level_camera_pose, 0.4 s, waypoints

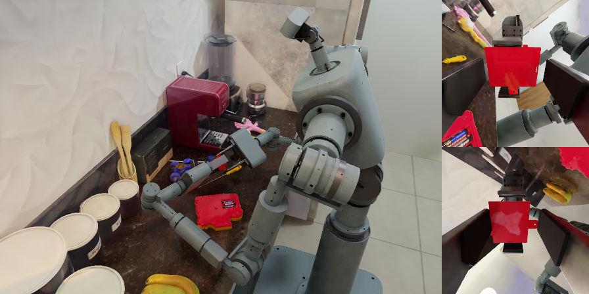R 6 771 1021, -71 1 -70, 58 58 -58, 58. L -6 762 1005, 71 0 70, 41 -82 -41, 71. Camera 948, 0 56 83, 100 0 0
R502693505429501430558558442058 L498691501571500570541418459071

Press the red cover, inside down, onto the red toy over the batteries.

R502692505429501430558557442052 L498691501571501570541419459049
